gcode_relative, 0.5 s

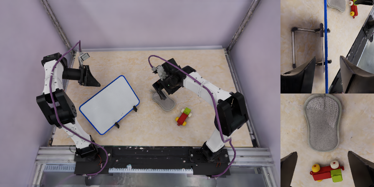R 316 -101 124, 30 27 -91, 66 -75 0, 88. L 319 275 222, 21 -85 -48, -56 -51 65, 43. Camera -167 8 956, 50 5 -87, 1 -100 -4

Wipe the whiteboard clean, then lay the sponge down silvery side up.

T1 G91 G1 X0.6 Y-0.4 Z1.4 A0.0 B0.0 C0.0 S87.9
T2 G91 G1 X-0.4 Y0.1 Z-0.7 A0.0 B0.0 C0.0 S43.7
